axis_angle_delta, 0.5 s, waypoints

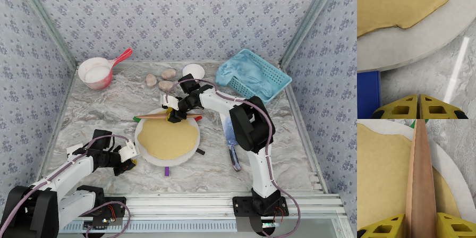R 374 48 55, 0 69 -72, 100 2 2, 27. L 169 188 17, 18 -58 -80, -92 -39 8, 0. Camera -113 -3 857, 50 0 -86, 0 -100 -1

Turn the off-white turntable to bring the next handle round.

right position: -6.4 0.2 5.1; rotation: 0.53 -0.83 -0.16 3.6; gripper: 1.7
left position: 5.0 2.1 0.6; rotation: -0.08 -0.98 -0.20 4.5
